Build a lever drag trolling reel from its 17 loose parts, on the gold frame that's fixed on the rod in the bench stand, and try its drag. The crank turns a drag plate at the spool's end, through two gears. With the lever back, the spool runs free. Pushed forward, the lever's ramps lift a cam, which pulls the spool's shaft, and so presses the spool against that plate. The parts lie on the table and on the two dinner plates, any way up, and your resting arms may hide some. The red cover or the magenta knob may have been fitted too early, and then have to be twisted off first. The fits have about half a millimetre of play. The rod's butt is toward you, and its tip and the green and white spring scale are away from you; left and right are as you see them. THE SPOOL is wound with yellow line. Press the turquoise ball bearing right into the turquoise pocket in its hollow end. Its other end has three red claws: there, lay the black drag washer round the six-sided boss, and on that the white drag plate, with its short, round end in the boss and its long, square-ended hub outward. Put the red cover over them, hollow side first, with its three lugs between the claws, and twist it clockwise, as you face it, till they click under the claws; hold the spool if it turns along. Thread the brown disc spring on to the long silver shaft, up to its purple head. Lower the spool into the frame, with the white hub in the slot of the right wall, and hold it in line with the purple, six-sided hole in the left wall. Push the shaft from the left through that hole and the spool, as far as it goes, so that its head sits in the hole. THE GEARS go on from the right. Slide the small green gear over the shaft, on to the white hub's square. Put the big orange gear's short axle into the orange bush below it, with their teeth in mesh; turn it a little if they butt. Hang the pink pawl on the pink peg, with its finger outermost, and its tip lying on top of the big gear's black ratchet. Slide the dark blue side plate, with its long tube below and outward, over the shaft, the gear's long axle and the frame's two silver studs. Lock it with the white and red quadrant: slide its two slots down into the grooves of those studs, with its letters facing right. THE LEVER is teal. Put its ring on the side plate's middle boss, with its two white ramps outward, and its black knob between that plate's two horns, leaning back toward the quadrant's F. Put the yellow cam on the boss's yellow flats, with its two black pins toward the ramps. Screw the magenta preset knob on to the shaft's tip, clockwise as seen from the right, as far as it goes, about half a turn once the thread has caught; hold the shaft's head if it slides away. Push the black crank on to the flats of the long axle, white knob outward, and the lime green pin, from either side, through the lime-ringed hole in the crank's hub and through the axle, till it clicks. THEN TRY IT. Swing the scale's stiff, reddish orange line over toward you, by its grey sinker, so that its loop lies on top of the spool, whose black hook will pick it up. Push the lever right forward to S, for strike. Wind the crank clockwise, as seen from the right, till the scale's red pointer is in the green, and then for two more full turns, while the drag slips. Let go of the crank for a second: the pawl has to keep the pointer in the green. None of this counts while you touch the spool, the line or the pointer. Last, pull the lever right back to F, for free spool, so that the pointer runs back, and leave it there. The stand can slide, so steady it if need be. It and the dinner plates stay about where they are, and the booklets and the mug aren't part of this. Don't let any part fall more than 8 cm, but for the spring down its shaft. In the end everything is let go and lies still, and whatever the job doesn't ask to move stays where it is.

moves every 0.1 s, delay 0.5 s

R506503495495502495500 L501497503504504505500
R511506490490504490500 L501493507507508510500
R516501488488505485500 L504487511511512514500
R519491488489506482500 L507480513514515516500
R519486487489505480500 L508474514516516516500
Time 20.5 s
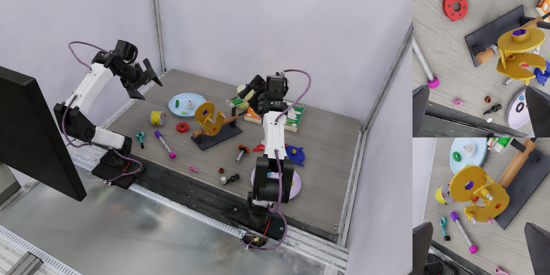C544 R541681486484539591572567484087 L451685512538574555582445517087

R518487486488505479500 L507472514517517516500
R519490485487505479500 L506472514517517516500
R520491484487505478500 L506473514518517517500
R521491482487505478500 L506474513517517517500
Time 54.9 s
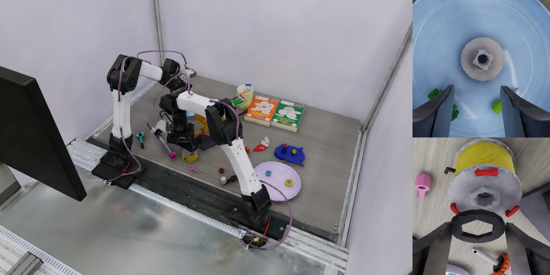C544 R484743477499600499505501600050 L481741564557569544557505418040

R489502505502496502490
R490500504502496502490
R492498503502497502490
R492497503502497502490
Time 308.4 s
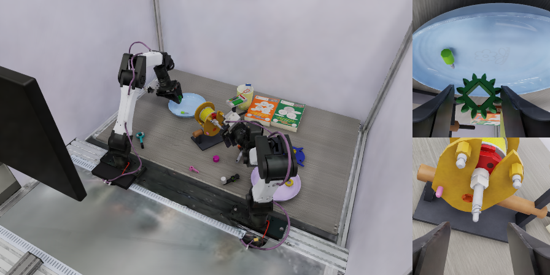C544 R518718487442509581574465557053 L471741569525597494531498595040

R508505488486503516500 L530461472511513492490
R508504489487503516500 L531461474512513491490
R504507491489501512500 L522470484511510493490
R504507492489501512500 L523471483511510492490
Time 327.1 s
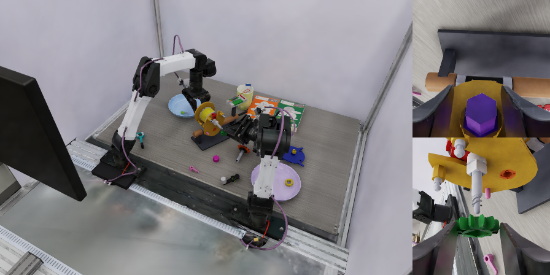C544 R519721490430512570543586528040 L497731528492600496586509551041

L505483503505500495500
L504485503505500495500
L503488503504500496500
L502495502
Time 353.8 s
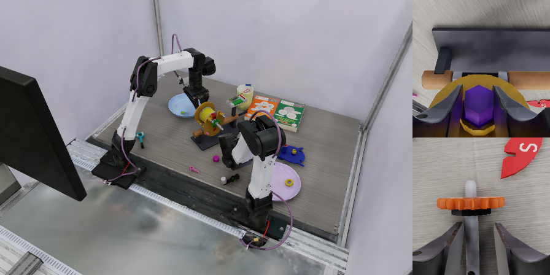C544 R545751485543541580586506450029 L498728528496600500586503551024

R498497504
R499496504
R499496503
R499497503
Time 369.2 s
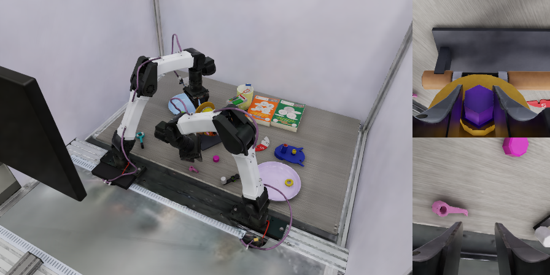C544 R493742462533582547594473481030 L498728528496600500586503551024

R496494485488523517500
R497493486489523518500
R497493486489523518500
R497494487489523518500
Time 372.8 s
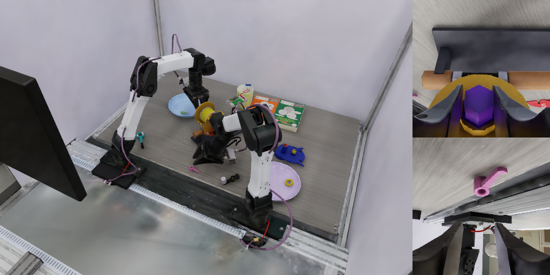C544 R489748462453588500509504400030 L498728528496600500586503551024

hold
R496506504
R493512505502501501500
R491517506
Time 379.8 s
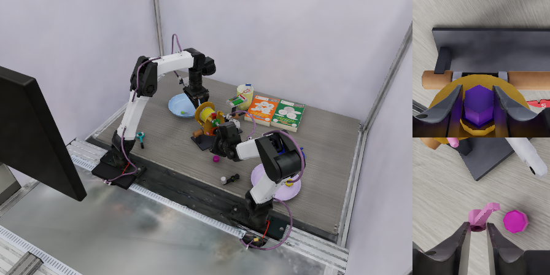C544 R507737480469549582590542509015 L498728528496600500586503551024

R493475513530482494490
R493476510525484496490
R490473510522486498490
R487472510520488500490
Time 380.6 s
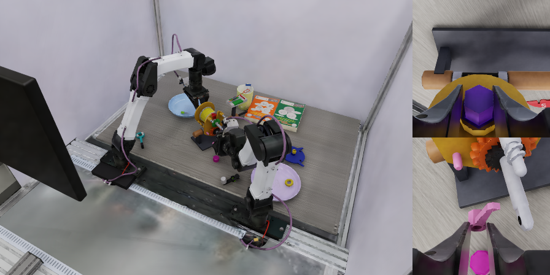C544 R509738488456528585589519541015 L498728528496600500586503551024

R485467515517491502490
R487467512516492503490
R489469509515492503490
R490471507514493503490
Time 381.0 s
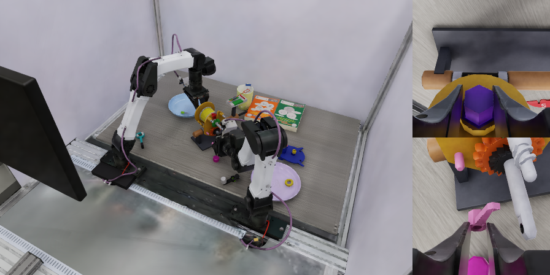C544 R508741489453526584588515545015 L498728528496600500586503551024

R490471506513493503490
R490470506513493503490
R491472506512494503490
R493476505510495503490
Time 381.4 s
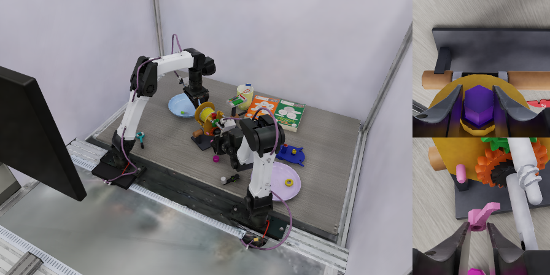C544 R507740491452524584588513546015 L498728528496600500586503551024

R496482503508497502490
R498487502505499502490
R499492501503500501490
R500496500
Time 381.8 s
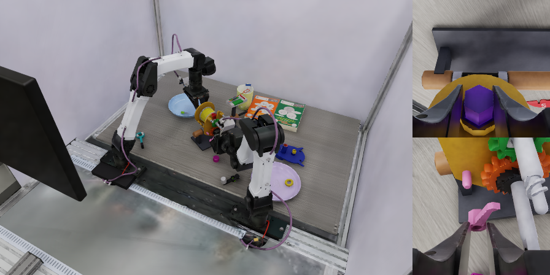C544 R505737492448520583586512550015 L498728528496600500586503551024

hold
hold
hold
hold
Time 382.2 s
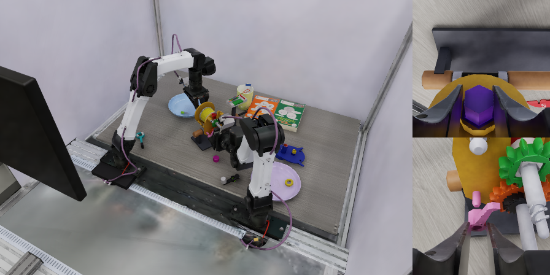C544 R504732493446514583584510554015 L498728528496600500586503551024

R501502500
R501503499
R501503499
R501503499
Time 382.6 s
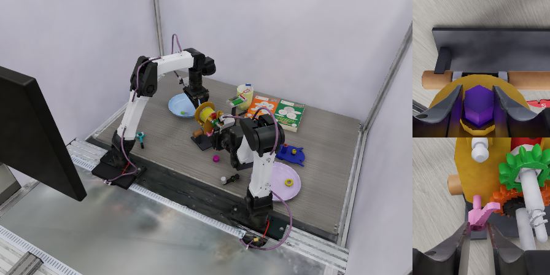C544 R503731493446512583584509554015 L498728528496600500586503551024

R501503499
R501503499
R501503499
R500503499
R500503499
R500503499
R501503500
R500503500498500500490
R500503501
R499503501
R498501502
R498500503
R498499504
R498498505
R498498505
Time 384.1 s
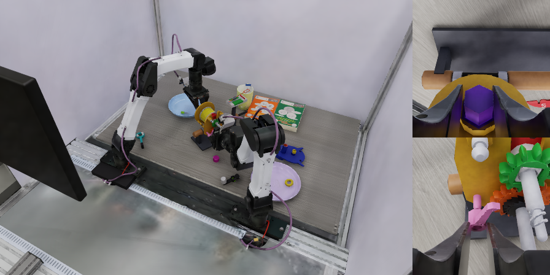C544 R504732492446514583584510554015 L498728528496600500586503551024

R498498506
R498498506
R498498507
R497499507
R497500507
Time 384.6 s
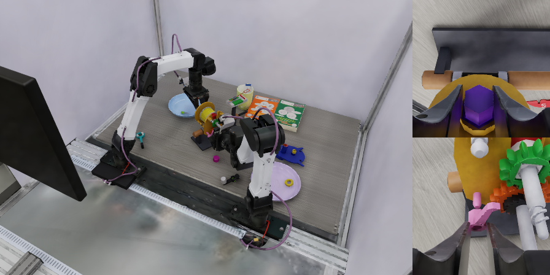C544 R504732492446514583584510553015 L498728528496600500586503551024

R498501506
R498502505
R498503504
R498502504
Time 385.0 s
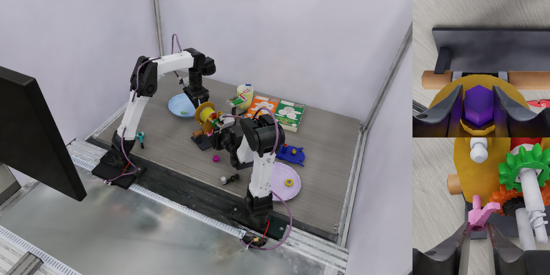C544 R503732493446513583584510554015 L498728528496600500586503551024

R498502504
R498502503
R499501502
R500501502
hold
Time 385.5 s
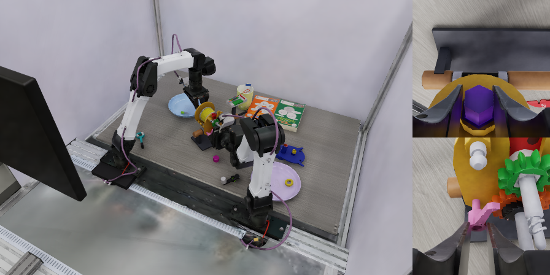C544 R503731494446513583584510554015 L498728528496600500586503551024

hold
hold
hold
hold
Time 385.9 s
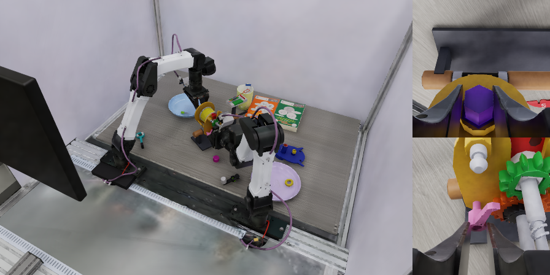C544 R502732494445513583584510554015 L498728528496600500586503551024

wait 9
R500501501
R499501502
R499501503
R498501504
R498501505
R497501506
R497501505
R498501505
R498501504
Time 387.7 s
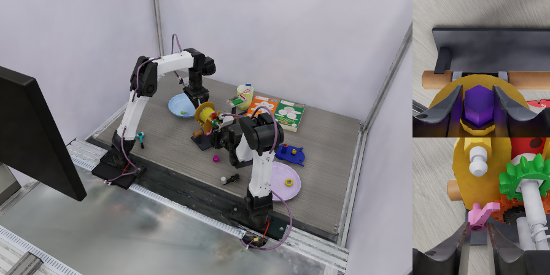C544 R502732495445513583584510554015 L498728528496600500586503551024

R499501503
R499501503
R499501503
R499501502
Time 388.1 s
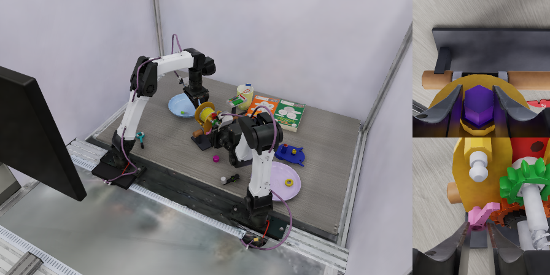C544 R502732496445513583584510554015 L498728528496600500586503551024

R500501502
hold
hold
hold
R501501500
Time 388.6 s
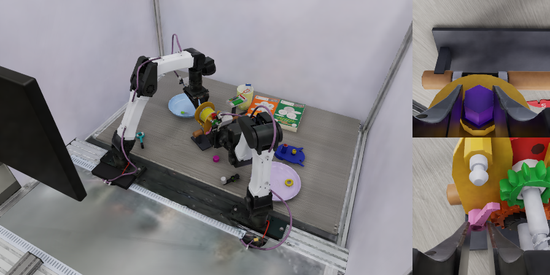C544 R501732496445513583584510554015 L498728528496600500586503551024

R500501499
hold
hold
hold
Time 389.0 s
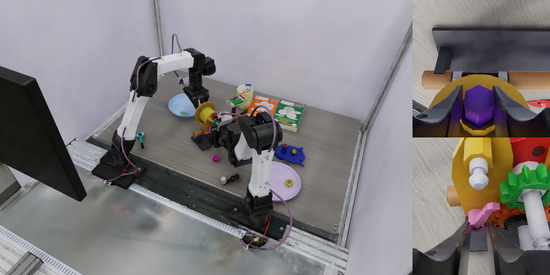C544 R501732496445513583584510554015 L498728528496600500586503551024

hold
R500500499500500500514
R500500499500500500506
R500500499500500500505
R497497498
R498496499502498501500
R498496499
R498496499502498501500
R497496498502497501500
R497497498502498501500
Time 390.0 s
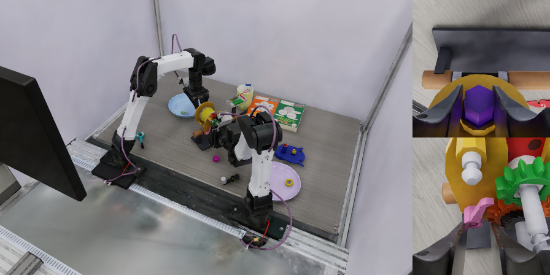C544 R502733497447515584585510552022 L498728528496600500586503551024

R497497498
R497497498
R498497499
R499498499
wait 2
R500502499
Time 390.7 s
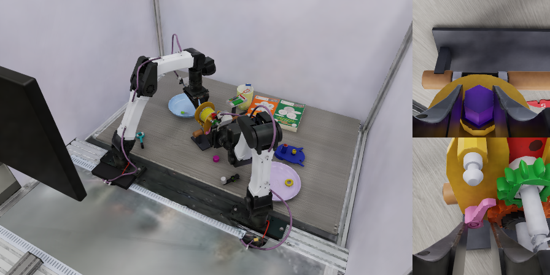C544 R502732497447514584585510552021 L498728528496600500586503551024

hold
hold
hold
hold
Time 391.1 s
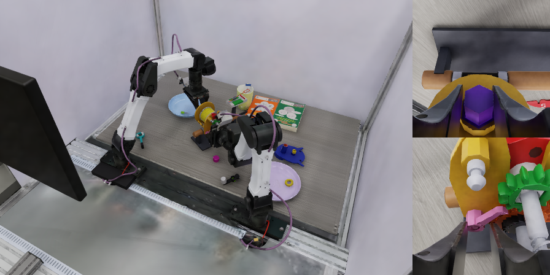C544 R502731497446512584584510553021 L498728528496600500586503551024

R501501497
R503500495
R505499493
R506496492
R507492492
R507488492
R506487493
R505488494
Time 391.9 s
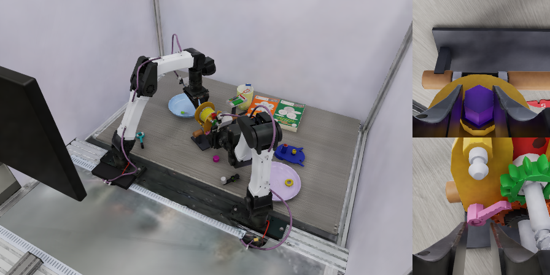C544 R502734495446515583584511553021 L498728528496600500586503551024

R505490494
R506492493
R505492495
R503492497
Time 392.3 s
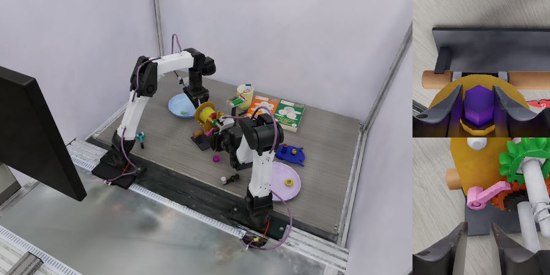C544 R504733492446515583584511553021 L498728528496600500586503551024

R501493499
R501494500
R501495500
R501495500
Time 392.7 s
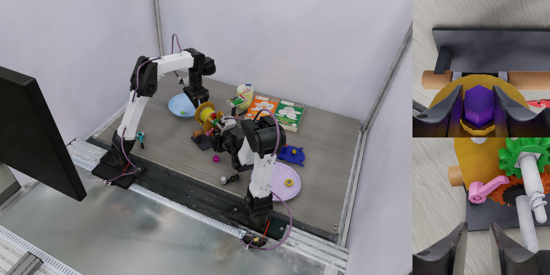C544 R505733490446514583584511553021 L498728528496600500586503551024

R501496500
R501498500
hold
R501502500
hold
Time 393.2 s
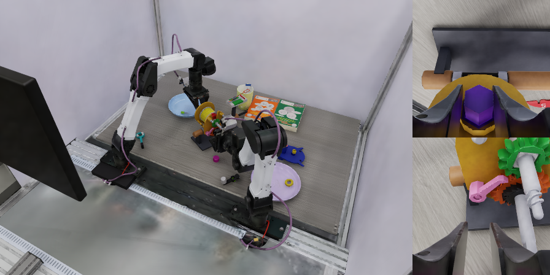C544 R505731490446513583584511553021 L498728528496600500586503551024

hold
hold
hold
hold
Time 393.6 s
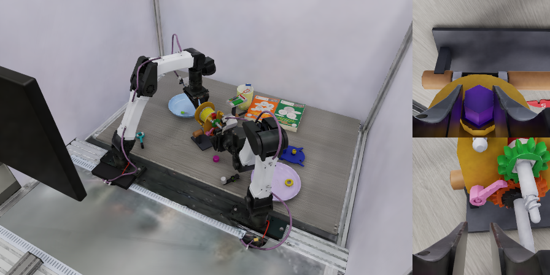C544 R505731490446513583584510553021 L498728528496600500586503551024

R508504489493501500500
R516510477486503501500
R523505469482506503500
R524503467480508506500
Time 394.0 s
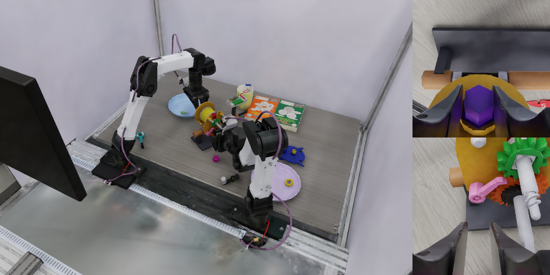C544 R506731490446513583584511553021 L498728528496600500586503551024

R523503469477510508519
R523505470475511510519
R523509471473512510514
R524507474473512511500
R523503478474513511500
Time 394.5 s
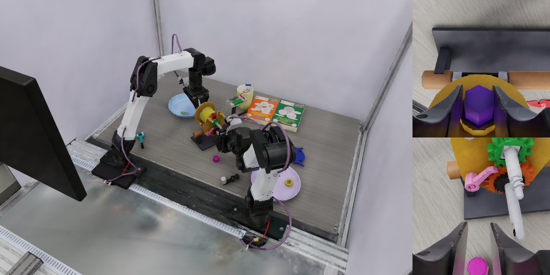C544 R512726484450516585586514548021 L498728528496600500586503551024

R523497481476513512500
R521496482477512512500
R521496482477512513500
R520496483477512513500
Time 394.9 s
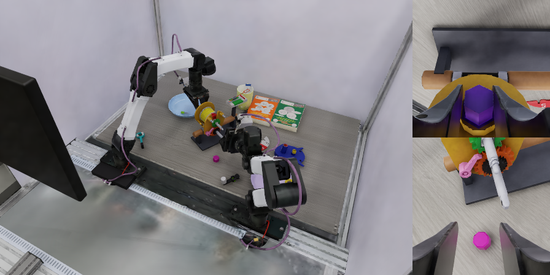C544 R520723476458525587589528535039 L498728528496600500586503551024

R519495483478511513500
R518495484480511513500
R518495485480511513500
R517495487481512513500
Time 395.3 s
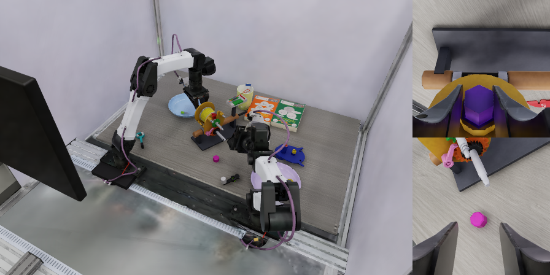C544 R529719472468535588590540517039 L498728528496600500586503551024

R517494488481512513500
R518496490481512513500
R519499491480512513500
R518500493481512513500
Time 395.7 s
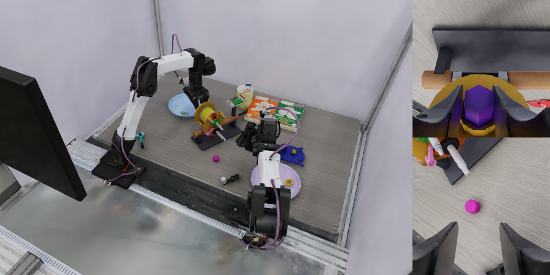C544 R538718468476546585587550497039 L498728528496600500586503551024

R517499494482512513500
R517499495482512513500
R518499496483513513500
R518500498483513514500
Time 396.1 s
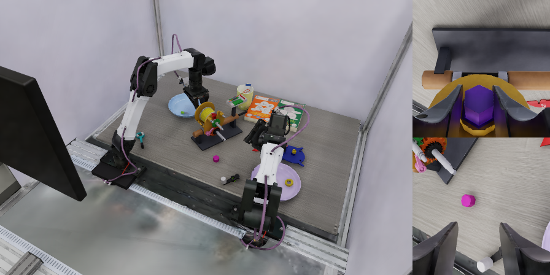C544 R546715465483556581580556478039 L498728528496600500586503551024

R518502498483514514500
R518502500483514513500
R518502501483514513500
R519505503482514512500
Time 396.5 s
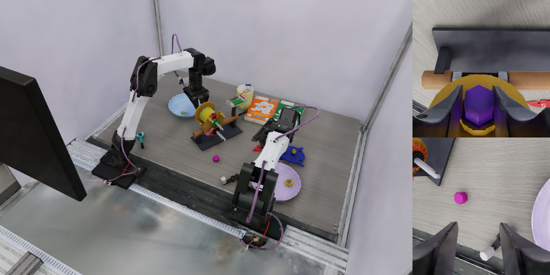C544 R553716464487567573570558459039 L498728528496600500586503551024

R521507503482515512500
R521509503481516511500
R521510503481516511500
R521511505481516511500
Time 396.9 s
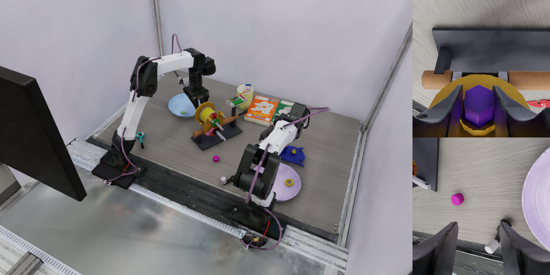C544 R560718464488576564557558442039 L498728528496600500586503551024

R521512506481517511500
R521513506481517511500
R520514507481517511500
R520515507480517512500
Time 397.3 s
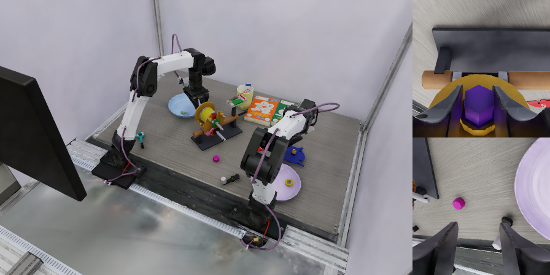C544 R566720465487584553543553427039 L498728528496600500586503551024

R519517508480517512500
R518518508479517512500
R517519508479517512500
R517519509479517512500
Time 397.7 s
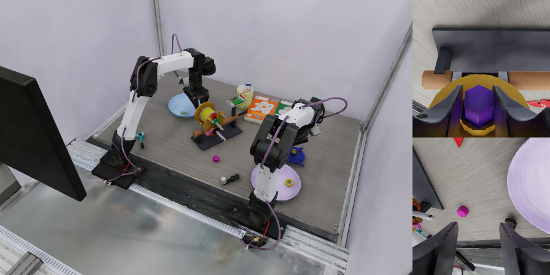C544 R573724468485590542528545415039 L498728528496600500586503551024

R517520510478517512500
R516522511478517512500
R515523511478517512500
R513523510480515511500
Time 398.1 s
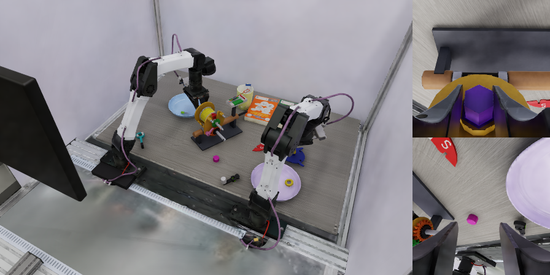C544 R580729471481593530512533406039 L498728528496600500586503551024

R510520508482512509500
R507517505484510508500
R504513501487508506500
R501511499488507506500
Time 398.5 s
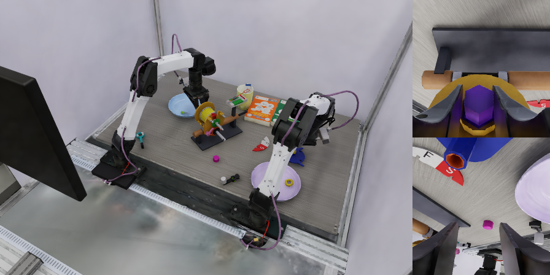C544 R586735478475595520497520402039 L498728528496600500586503551024

R499511498489506506500
R500511498489505505500
R500512498489505505500
R499512498489505505500
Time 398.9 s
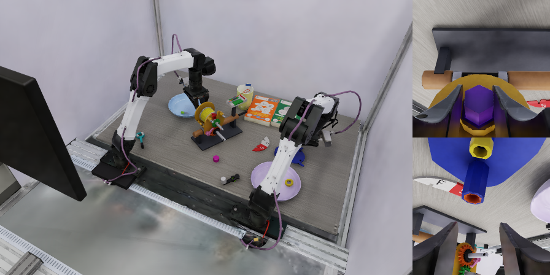C544 R591740482471595514488511401039 L498728528496600500586503551024

R499511498489505505500
R498510497490504505500
R497508495490504504500
R496507493491503504500
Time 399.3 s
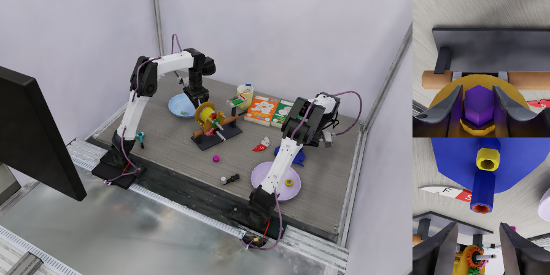C544 R592742484469594512485508401039 L498728528496600500586503551024

R495505493492503503500
R495505493492502503500
R495505493492502503500
R496505493492502503500
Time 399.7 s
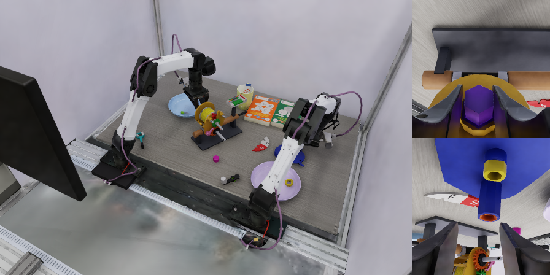C544 R593744485468594511482505402039 L498728528496600500586503551024

R497505493493502503500
R497504494495501502500
R497501496497501501500
R499499498
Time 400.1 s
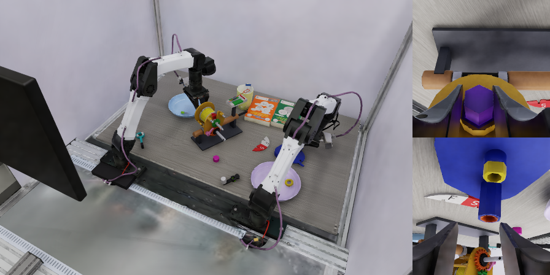C544 R593744485468594510481504402039 L498728528496600500586503551024

hold
hold
hold
hold
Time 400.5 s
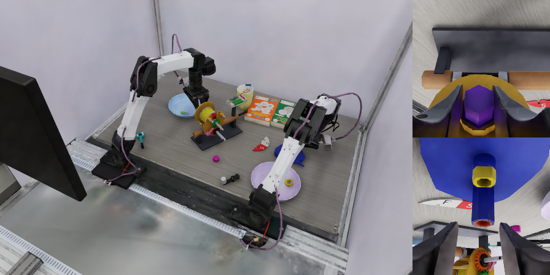C544 R592746483466594505480497402039 L498728528496600500586503551024

R498507503
R497514504502500499500
R497514504
R494518503
R494516505
R493516505
R494511505
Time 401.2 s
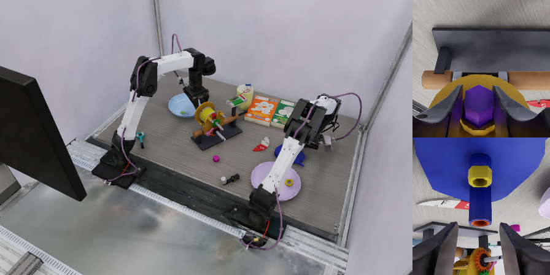C544 R592746483466594504479497402039 L498728528496600500586503551024

R494509505502499499500
R494508504
R493509502501499500500
R491510501
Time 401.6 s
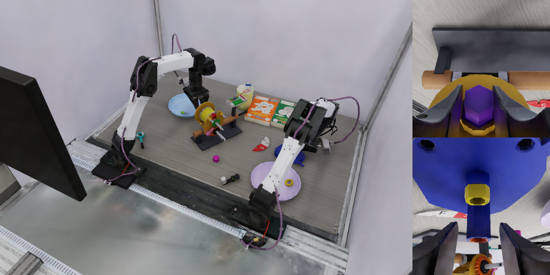C544 R591751482465594504478496402039 L498728528496600500586503551024

R492510501500499501500
R493508502
R494505503
R495505503
